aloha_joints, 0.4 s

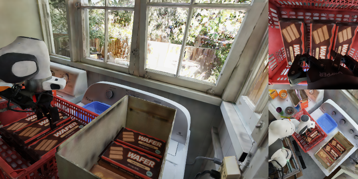R joints 14 0 11 -158 -3 159 13, 351 170 89, 0 0 -100, -25 97 0, 88. Camera 240 -392 482, 70 60 -38, 68 -73 11
[0.245, -0.009, 0.197, -2.763, -0.051, 2.777, 0.222, 1.00]

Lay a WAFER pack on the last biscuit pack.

[0.246, -0.014, 0.198, -2.752, -0.024, 2.757, 0.207, 0.50]
